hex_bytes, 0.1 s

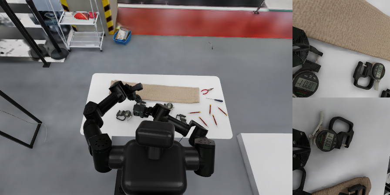R -83 1273 598, -59 74 32, 19 -26 95, 0. L -34 1275 708, 50 86 8, 16 0 -99, 0. Camera 1304, 1 86 50, 100 -1 0

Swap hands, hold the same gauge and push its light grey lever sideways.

7E87F2813800800800FFF7FB806800800800800FFF
